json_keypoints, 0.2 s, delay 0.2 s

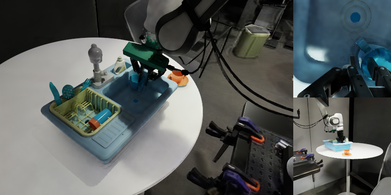R 585 -68 83, 14 1 -99, 99 9 14, 22. Camera 338 432 524, 30 -66 -69, -87 -49 9
{"arm": {"points": [568.3, -69.8, 202.1, 564.0, -70.4, 80.4, 605.0, -66.5, 86.0]}}

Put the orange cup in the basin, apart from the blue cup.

{"arm": {"points": [564.7, -70.7, 222.5, 557.3, -71.6, 100.4, 604.3, -67.1, 106.8]}}
